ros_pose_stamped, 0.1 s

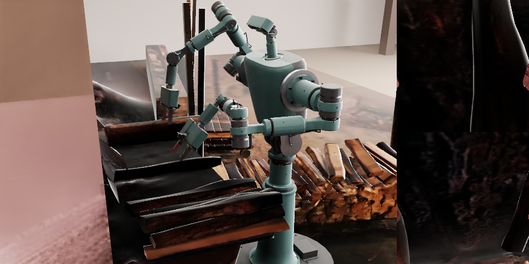R 418 -233 161, 17 12 -98, 0 99 12, 86. L 446 20 96, 63 -3 -77, -4 -100 1, 86. Camera 961 1676 823, -32 -88 -34, -94 34 0
right_pose: {position: {x: 0.4183, y: -0.2335, z: 0.1609}, orientation: {x: 0.007, y: 0.995, z: 0.061, w: 0.084}}
right_gripper: {position: 0.0860}
left_pose: {position: {x: 0.4456, y: 0.0201, z: 0.0962}, orientation: {x: 0.941, y: -0.015, z: 0.338, w: 0.011}}
left_gripper: {position: 0.0860}

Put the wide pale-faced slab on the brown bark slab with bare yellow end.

right_pose: {position: {x: 0.4110, y: -0.2626, z: 0.1737}, orientation: {x: 0.009, y: 0.995, z: 0.061, w: 0.084}}
left_pose: {position: {x: 0.4471, y: -0.0253, z: 0.0891}, orientation: {x: 0.940, y: -0.002, z: 0.342, w: 0.004}}
left_gripper: {position: 0.0859}
